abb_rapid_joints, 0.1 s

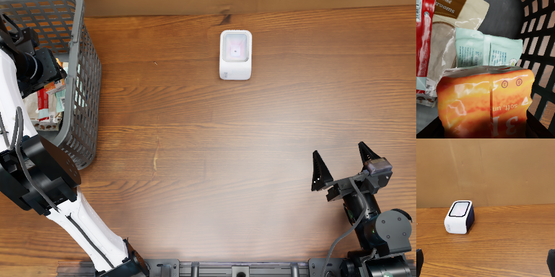R joints 8 1 0 -2 -5 8, 241 -202 203, 97 22 -3, 22 -96 -16, 101. L joints 27 125 125 -75 10 4, 442 443 197, 32 -3 -95, 34 -93 15, 51. Camera 24 34 915, 34 5 -94, 0 -100 -5
T_ROB_R: MoveAbsJ [7.6,0.5,0.0,-2.5,-5.4,7.5], vmax, fine, tool0;
T_ROB_R: g_MoveTo 101.2;
T_ROB_L: MoveAbsJ [27.3,124.9,125.3,-74.8,10.3,3.9], vmax, fine, tool0;
T_ROB_L: g_MoveTo 50.7;

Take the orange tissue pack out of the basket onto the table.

T_ROB_L: MoveAbsJ [27.2,112.7,120.2,-75.6,6.6,5.5], vmax, fine, tool0;
T_ROB_L: g_MoveTo 43.6;
